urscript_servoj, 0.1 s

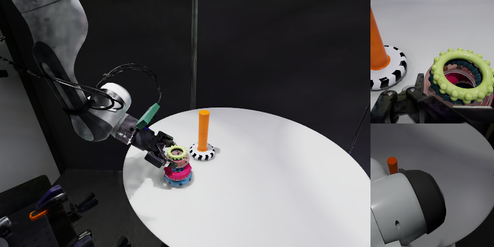R joints 8 22 -3 -138 -109 130 -21, 538 -98 74, 51 -69 -51, -80 -60 1, 86. Camera 185 -493 500, 61 63 -48, 71 -70 -1
servoj([0.1320, 0.3816, -0.0460, -2.4106, -1.8963, 2.2729, -0.3649])
rq_move(6)

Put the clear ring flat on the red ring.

servoj([0.1245, 0.3599, -0.0554, -2.4375, -1.9244, 2.2686, -0.3361])
rq_move(122)
